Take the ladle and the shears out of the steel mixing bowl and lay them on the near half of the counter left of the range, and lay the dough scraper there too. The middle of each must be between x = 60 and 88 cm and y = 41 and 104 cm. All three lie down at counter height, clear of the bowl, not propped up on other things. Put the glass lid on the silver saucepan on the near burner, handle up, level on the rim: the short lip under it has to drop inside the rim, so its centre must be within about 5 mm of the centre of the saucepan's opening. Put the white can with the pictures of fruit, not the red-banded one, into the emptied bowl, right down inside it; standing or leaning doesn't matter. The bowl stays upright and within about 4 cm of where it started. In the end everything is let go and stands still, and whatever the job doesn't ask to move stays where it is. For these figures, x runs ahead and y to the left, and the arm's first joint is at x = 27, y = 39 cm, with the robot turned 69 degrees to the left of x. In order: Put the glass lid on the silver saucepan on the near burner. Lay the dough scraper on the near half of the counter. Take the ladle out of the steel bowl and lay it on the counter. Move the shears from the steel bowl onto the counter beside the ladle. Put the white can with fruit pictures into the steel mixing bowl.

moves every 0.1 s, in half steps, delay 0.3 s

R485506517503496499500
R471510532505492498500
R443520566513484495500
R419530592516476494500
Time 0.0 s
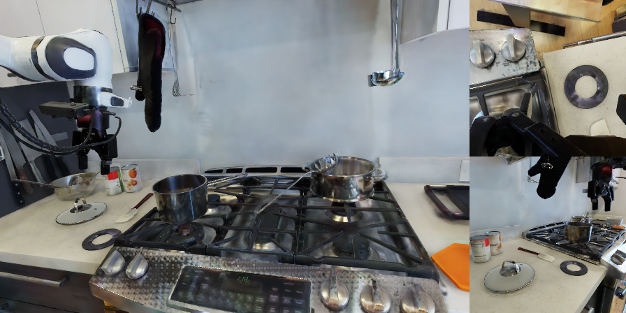C514 R401547423484598488414492550088e366469322

R400538609521472493500
R390542620521470493500
R388544624523468494500
R389542626523470494500
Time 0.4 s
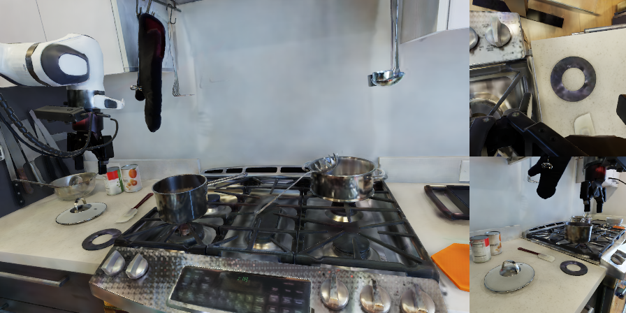C514 R393549432488599493409492542088e366469324

R389540631523470494500
R390538633522470495500
R391536636521468493500
R392536639521468493500
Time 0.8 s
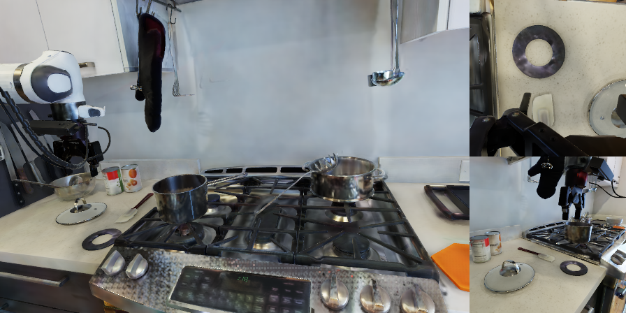C514 R376556450494600504403493524088e368468331

R399534633520470492500
R404532629519474494500
R418528613516478494500
R428524603513482495500
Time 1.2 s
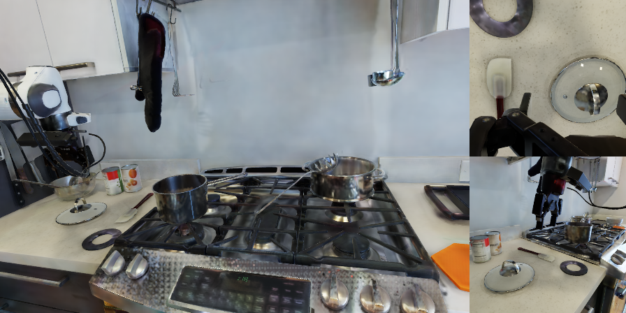C514 R359562468496599515400495506088e370467342

R443518584511486496500
R455512569511490496500
R472504549507494499500
R482498531
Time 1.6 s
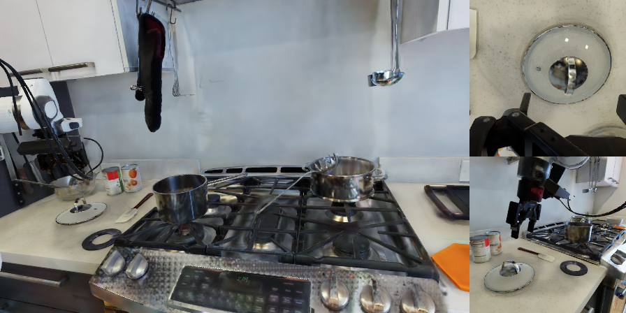C514 R347567482496597523400498493088e373469356

R492494521
R497494514
R497494512
R497496510
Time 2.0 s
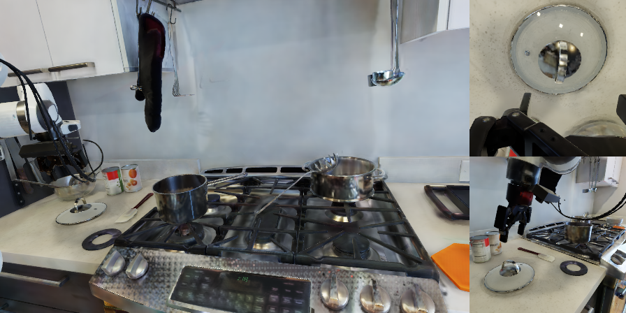C514 R343569488495597525401498489088e374470362

R497496510
R496498507
R498500504
hold
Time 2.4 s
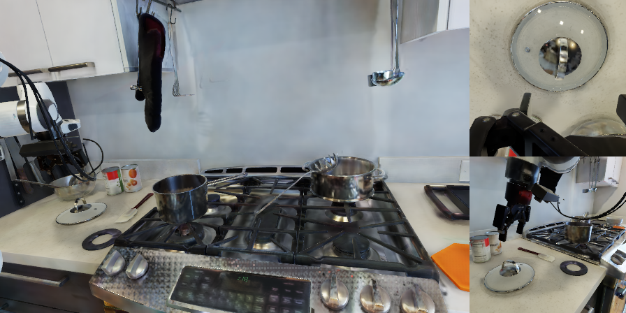C514 R342568489496597526401499488088e375470362

hold
hold
hold
hold
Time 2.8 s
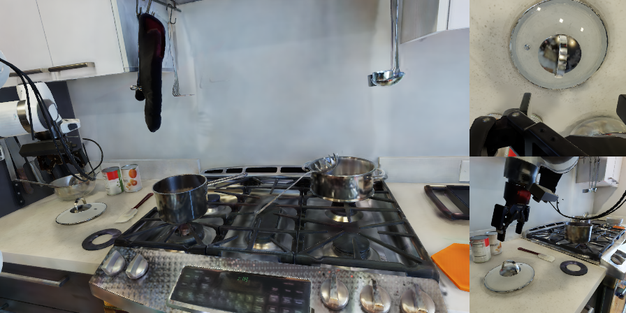C514 R342568490496596526401499489088e375471363

R501522503501504498460
R504544506501506498460
R503580508500510500460
R505606509497512501469
R505612507497510501478
R505608507499506502487
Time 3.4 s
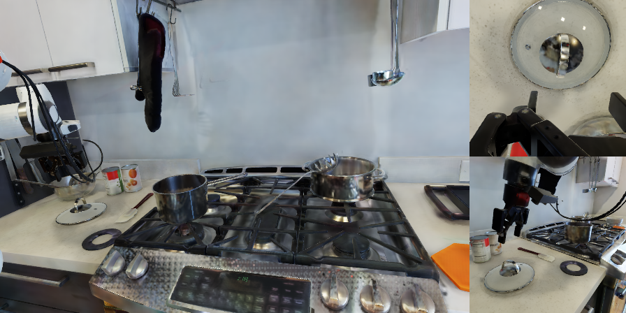C514 R342570491497596527400500491071e375471365

R504586506
R505568503
R506538501
R506518496
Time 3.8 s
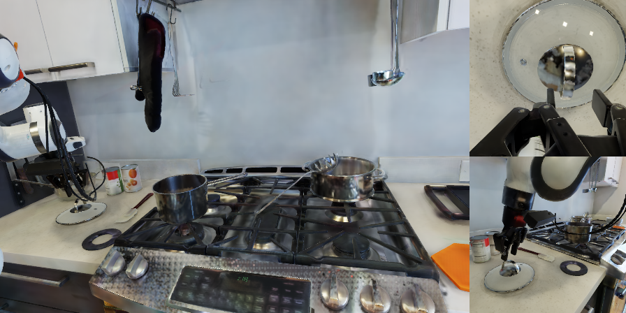C514 R342586493498597526400499495044e378475373

R507504495
R509498495
R509498495
R512498495
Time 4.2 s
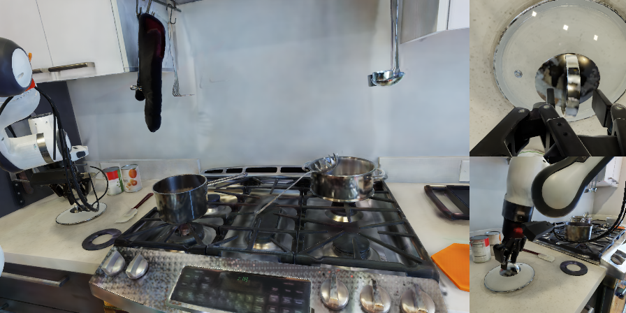C514 R342593493497597526400498496044e379477378

R510498494
R507498495
R505496494
R504496493
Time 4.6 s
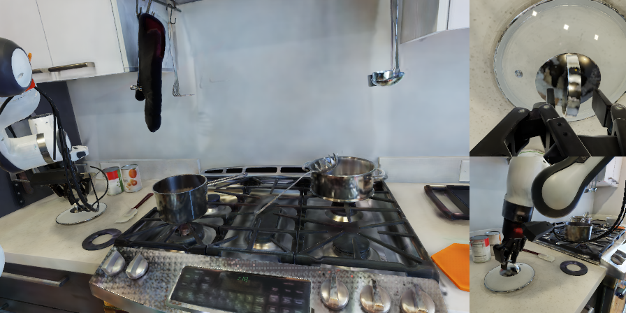C514 R342593494497597526400498496044e379477378

R502498492
R501498494
hold
hold
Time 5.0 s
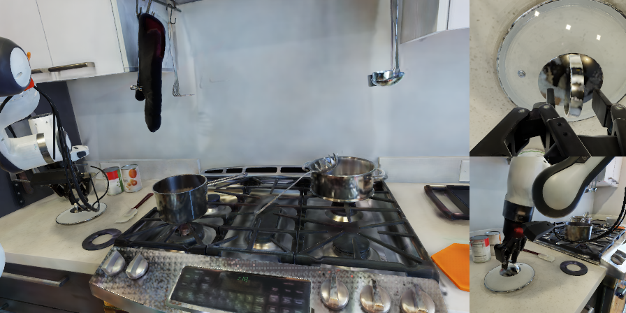C514 R343593493498596526400499496044e378477378

hold
hold
hold
R499502502500500500460
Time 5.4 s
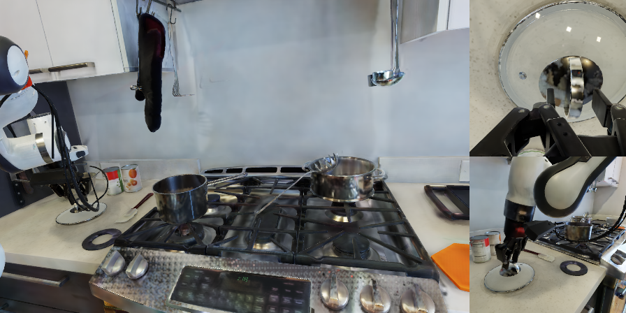C514 R343593492498596526400499496044e378477377

R499502502500500500460
R499502502500500500460
R499502502500500500468
R499502502500500500477
R499502502500500500486
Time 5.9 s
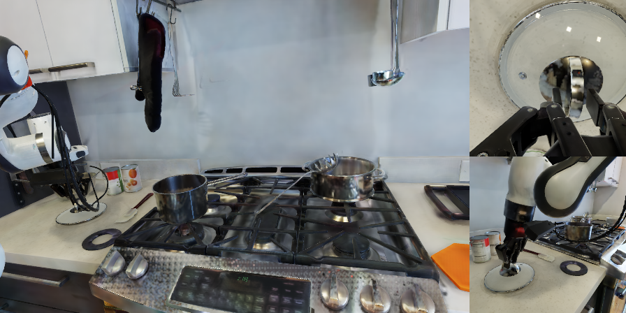C514 R343593492498596526400499496028e378477377

R499502502500500500486
R499502502500500500486
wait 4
R504482497
R511462492
R520422483498502499490
R528382474498504499490
R539344461
R543320454498502499490
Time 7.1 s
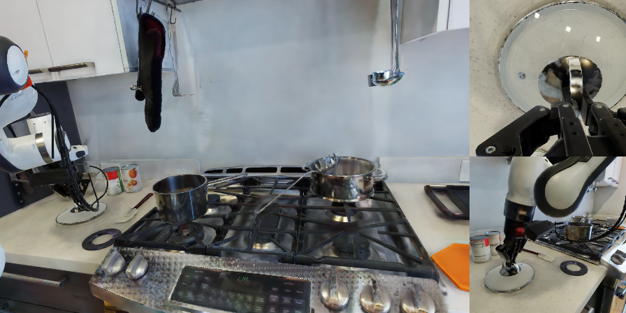C514 R343592493498596527400499497014e378476375

R552318443498504499490
R560328436498504499490
R588366425498510499490
R613400419497514501490
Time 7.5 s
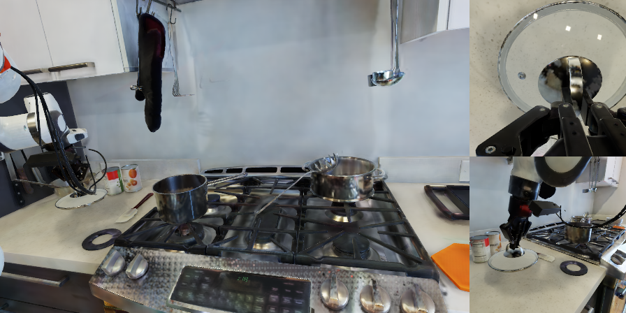C514 R348574490500596527400499501014e376471364

R635438415497516501490
R646464411497516501490
R647476414497512501490
R644482415496510503490
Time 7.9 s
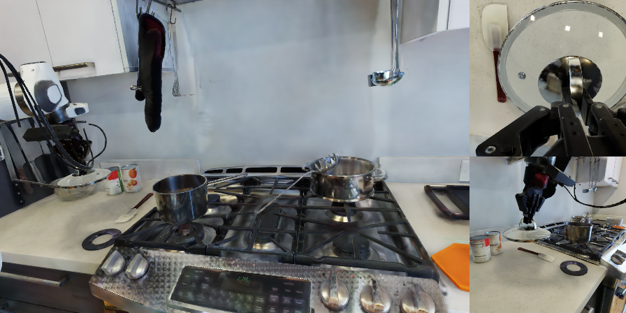C514 R362554482503596527400500510014e372468348

R641480417498506504490
R639480421498506504490
R637478425498504504490
R634478427501504503490
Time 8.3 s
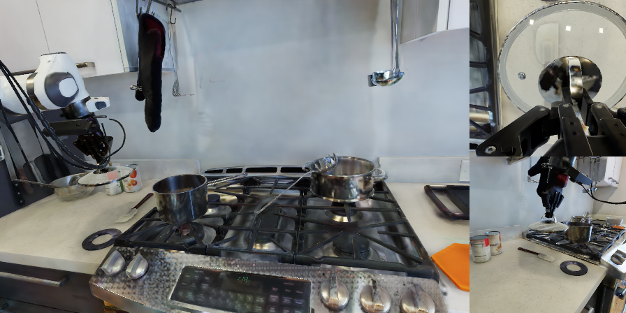C514 R386552472506596526402501520014e372467338

R623478435501502503490
R612480439500502504490
R592480449
R577480455500498504490
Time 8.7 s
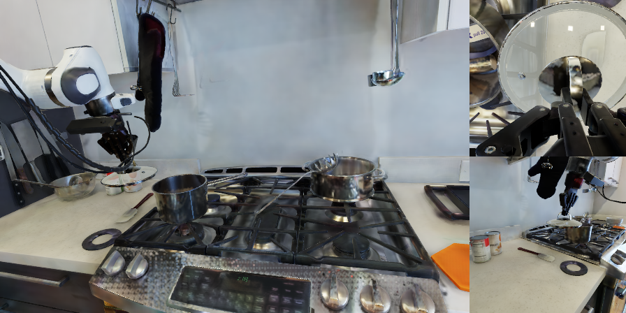C514 R410551463508596525404501527014e372467333

R554480466
R539480475501496503490
R517480484501494503490
R503482490501494503490
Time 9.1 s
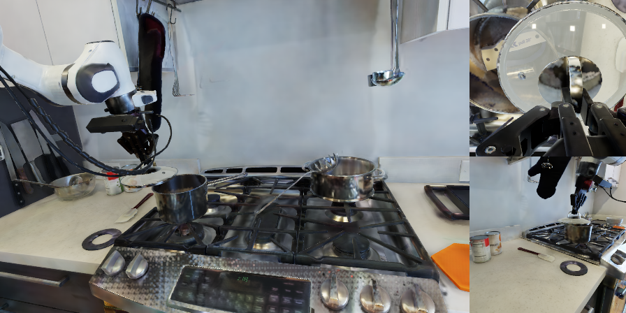C514 R427551455509596525405501531014e373467332

R494482495501494503490
R492482494501492503490
R492482494501492503490
R492482494501492503490
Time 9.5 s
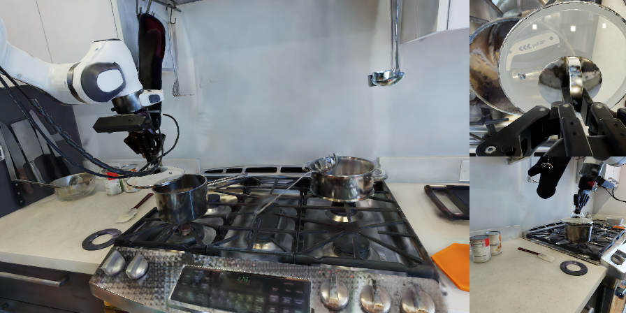C514 R432550453509596525405501532014e373467332

R492482494501494503490
R493486496
R496490500
R498496504
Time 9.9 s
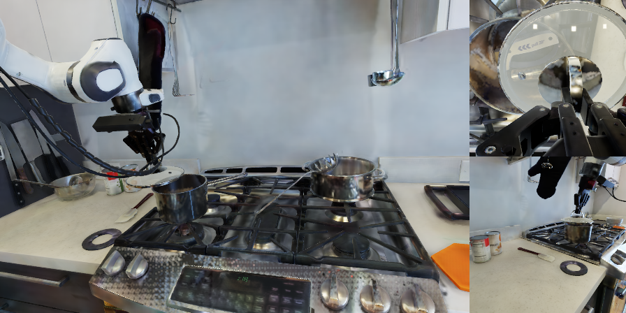C514 R432550453508596525405500530014e373467331

R500500504
R503502504
R503502504
R503502504
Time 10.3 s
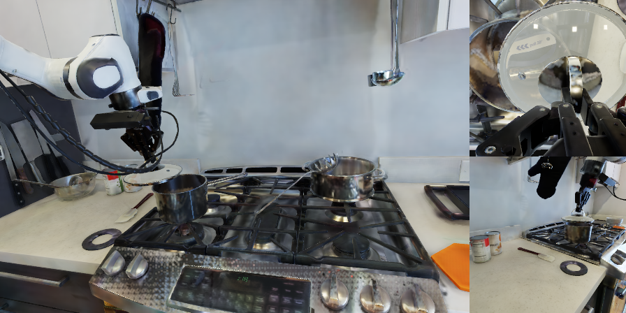C514 R431548452507596526404500529014e372467330

R502502505
R502502505
R502502505
hold
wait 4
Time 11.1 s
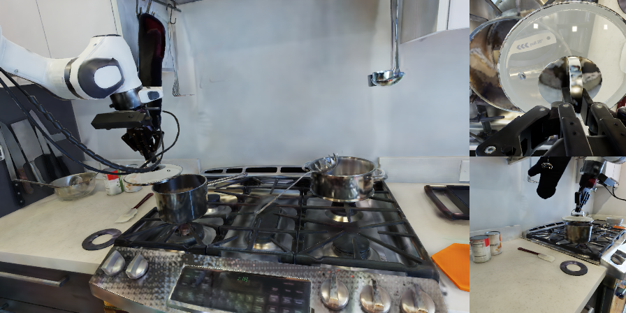C514 R431548453507596526404500529014e372467331

hold
R519502498
R537502498
R567506499
R590508502
R596516505
R590522508
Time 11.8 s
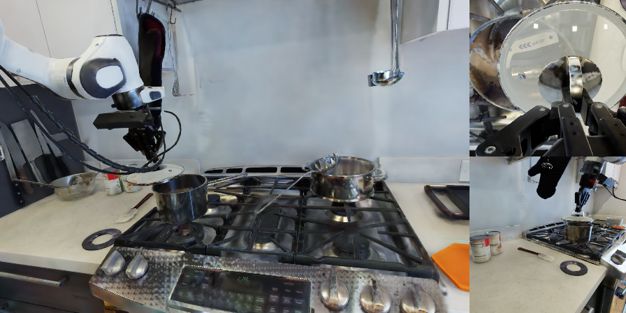C514 R433548453507596525404500529014e373467332

R560532509
R536536513
R516528512
R508516511
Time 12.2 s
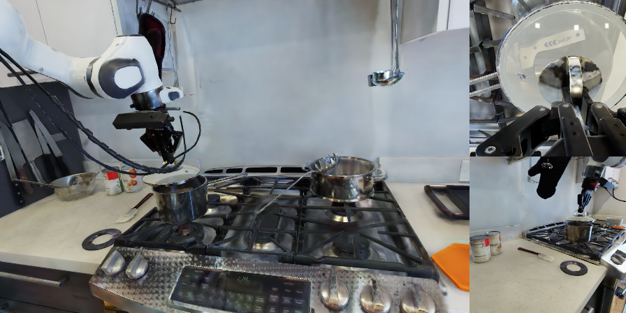C514 R446550452507597524404499529014e377467336

R505504507
R505500507
R505498507
R503500504
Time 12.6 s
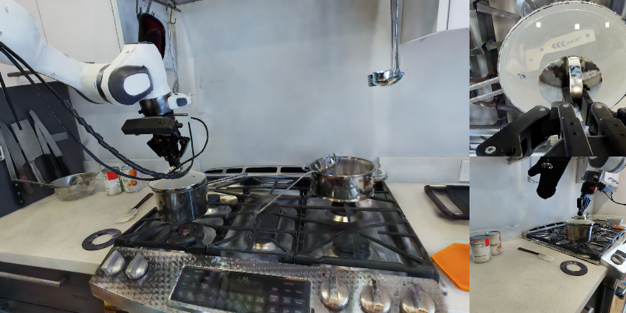C514 R448554452506597523404499529014e379467340

hold
R498504499
R496506498
R496504498
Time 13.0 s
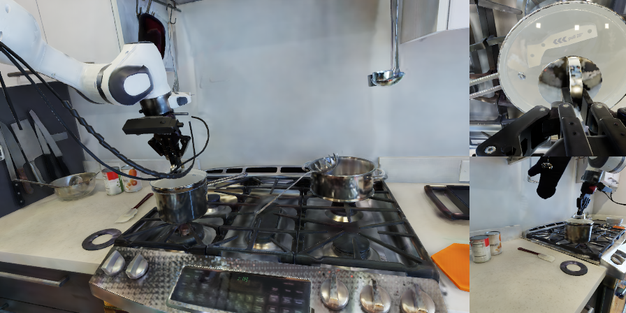C514 R449554453507597525404500529014e379467340

R496502498
hold
hold
hold
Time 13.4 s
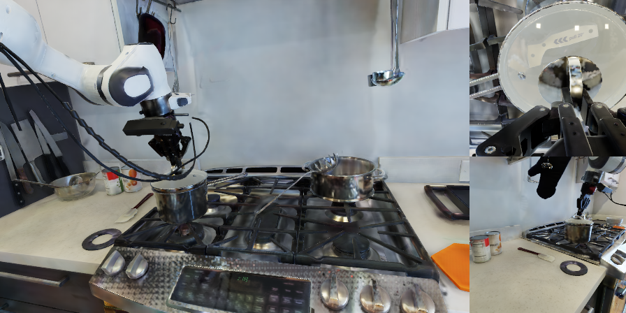C514 R449554453507596525404500529014e379467340

R498502499
R496506498
R496512498
R498514499
R498516499
R500518500
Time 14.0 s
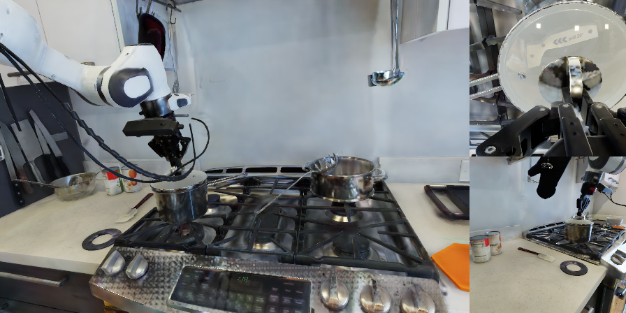C514 R449555453507596526404500529014e379467340

R500514500
R502508501
R501504503
R501504503
